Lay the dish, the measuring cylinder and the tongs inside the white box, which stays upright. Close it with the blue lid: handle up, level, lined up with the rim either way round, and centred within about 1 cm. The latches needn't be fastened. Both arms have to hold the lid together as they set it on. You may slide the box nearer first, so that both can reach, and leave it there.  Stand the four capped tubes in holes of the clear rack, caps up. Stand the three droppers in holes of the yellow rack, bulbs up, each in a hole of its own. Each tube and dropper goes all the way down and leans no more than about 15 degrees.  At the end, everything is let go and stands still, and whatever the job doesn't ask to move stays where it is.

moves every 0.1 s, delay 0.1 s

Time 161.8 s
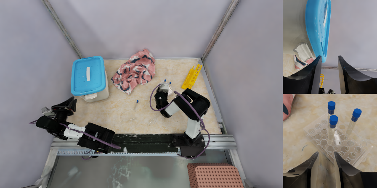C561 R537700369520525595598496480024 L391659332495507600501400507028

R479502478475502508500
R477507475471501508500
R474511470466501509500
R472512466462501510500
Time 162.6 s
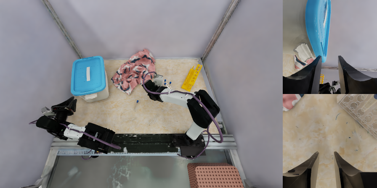C561 R517696361509573568597510476024 L391659332495507600501400507028

R460511456446508510500
R461506460448511510500
R464504468454511509500
R467503475459512508500
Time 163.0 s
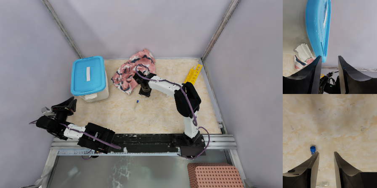C561 R500698356499596529594511467024 L391659332495507600501400507028

R476503476464510506500
R481501476468508505500
R490499475474505503500
R495497478479504502500
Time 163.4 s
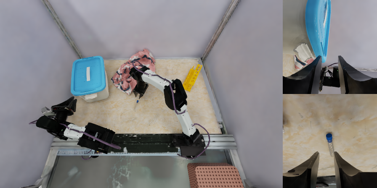C561 R490700353492600500589507456024 L391659332495507600501400507028

R500496482486502500500
R502496487490501499500
R503497491494501498500
R503498494495501498500
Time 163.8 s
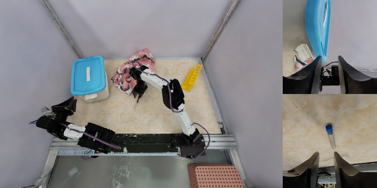C561 R488699350489599489588504453024 L391659332495507600501400507028

R504499495496500498500
R503500496496500498500
R503500496497500499500
R503500497
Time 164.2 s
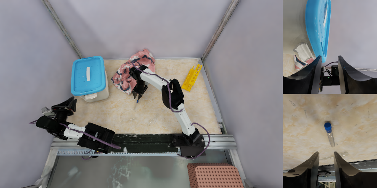C561 R488699349490599487588502453024 L391659332495507600501400507028

R503500498
R502500499
hold
hold
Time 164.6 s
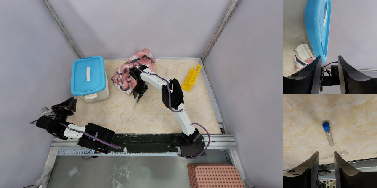C561 R488699349491598485588501452024 L391659332495507600501400507028

hold
R500506499500500500510
R499512498501500500510
R497524497501499500508
R494531497
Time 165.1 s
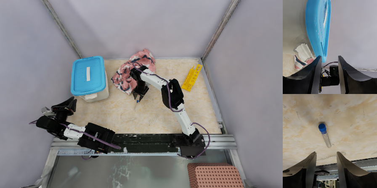C561 R490701347493598483588498453034 L391659332495507600501400507028

R492529501503500502500
R491527503503500502500
R489519504504500503500
R490517504503500502500
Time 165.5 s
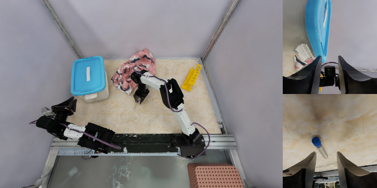C561 R490709346493598483588498453035 L391659332495507600501400507028

R491513501
R492510501
R492508500
R493507500
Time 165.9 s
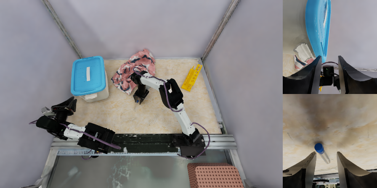C561 R490711347492598484588499452035 L391659332495507600501400507028

R494507499
R494507499
R494506499
R496505499
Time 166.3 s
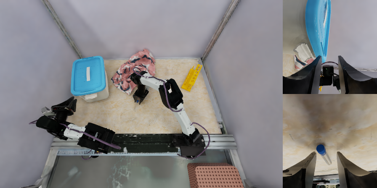C561 R489712347492598484588500452035 L391659332495507600501400507028

R498502500
hold
hold
hold
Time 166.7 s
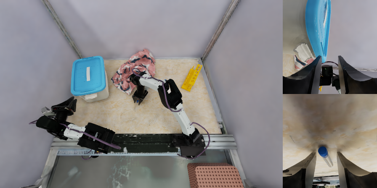C561 R488713347492598484588500453035 L391659332495507600501400507028

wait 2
R501499500501500500465
R501499500500500500465
R501499500500500500478
R500498500500500500490
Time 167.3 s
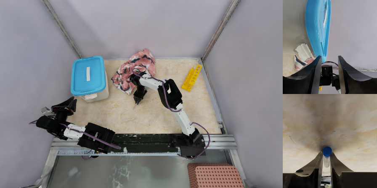C561 R488713347491598484588500452011 L391659332495507600501400507028

R501498500500500500490
R501498501500500500490
R500494500
R500490500
R500479503502500501490
R498469506504500502490
R507461516515495503490
R515455527527490504490
